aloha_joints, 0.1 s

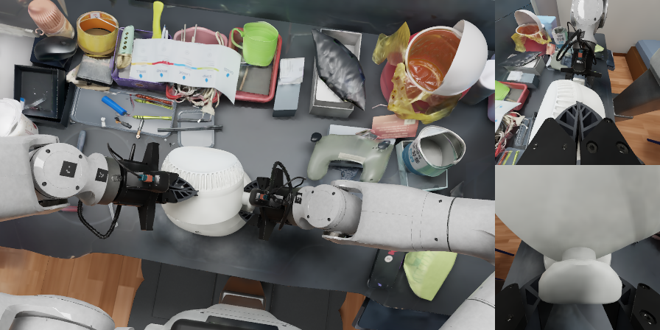R joints -12 -48 -40 -114 57 10 -1, 254 26 74, 4 68 -73, 100 -6 0, 41. L joints 117 47 -75 -136 -68 -21 -16, 240 126 235, 9 -70 -71, -99 -13 0, 0. Camera 159 9 1038, 18 3 -98, 15 -99 0
[2.036, 0.826, -1.301, -2.373, -1.191, -0.366, -0.276, 0.00, -0.204, -0.835, -0.703, -1.993, 0.996, 0.175, -0.017, 0.45]

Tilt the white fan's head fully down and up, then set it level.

[2.051, 0.824, -1.328, -2.347, -1.214, -0.357, -0.288, 0.00, -0.203, -0.835, -0.703, -1.991, 0.998, 0.173, -0.013, 0.00]
